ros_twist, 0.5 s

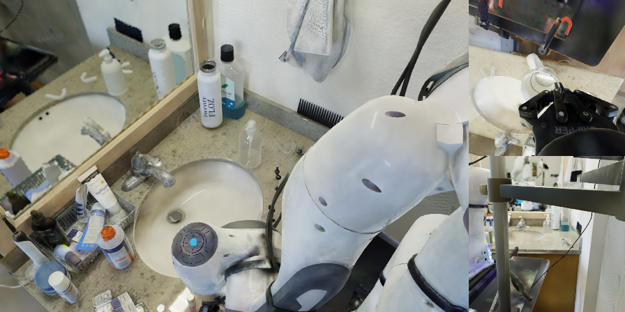R 279 177 104, 1 -13 -99, -37 92 -12, 6. Camera 56 347 942, 46 -44 -77, -69 -72 0

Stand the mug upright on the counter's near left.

twist: {linear: {x: 0.000, y: 0.000, z: -0.016}, angular: {x: 0.00, y: 0.00, z: 0.00}}
gripper: {position: 0.003}
